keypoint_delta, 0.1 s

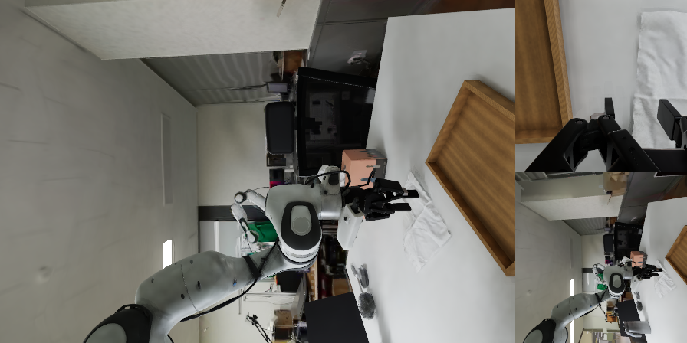R 635 323 -133, -2 100 1, 90 2 43, 45. Camera 382, 94 -7 -32, 7 100 0

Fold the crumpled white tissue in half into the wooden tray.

R501504495510502501502499497
